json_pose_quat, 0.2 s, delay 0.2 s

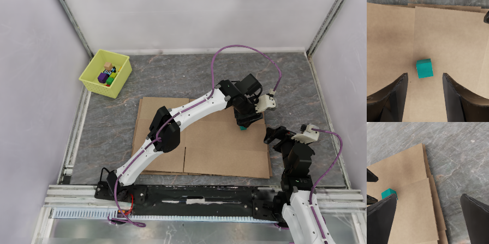R 275 -288 117, 97 -1 -24, -10 -92 -38, 85. L 330 -167 96, 6 -57 -82, -99 -13 2, 45. Camera -166 -6 977, 46 10 -88, 13 -99 -4
{"right": {"position": [0.275, -0.288, 0.117], "rotation": [0.120, -0.772, 0.159, -0.604], "gripper": 0.085}, "left": {"position": [0.330, -0.167, 0.096], "rotation": [0.204, 0.721, -0.626, 0.217], "gripper": 0.045}}

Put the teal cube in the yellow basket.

{"left": {"position": [0.332, -0.168, 0.093], "rotation": [0.194, 0.737, -0.606, 0.229], "gripper": 0.046}}
